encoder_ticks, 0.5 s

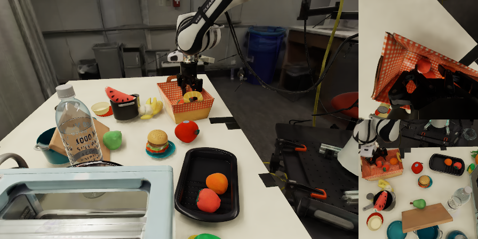R joints -22 35 -5 -103 3 138 -84, 579 -294 54, -2 -1 -100, -83 55 2, 68. Camera 398 568 439, 23 -84 -50, -97 -25 -2
1796,2450,1994,875,2081,3615,1093,68

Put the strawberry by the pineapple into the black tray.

1785,2494,2002,899,2089,3649,1083,64
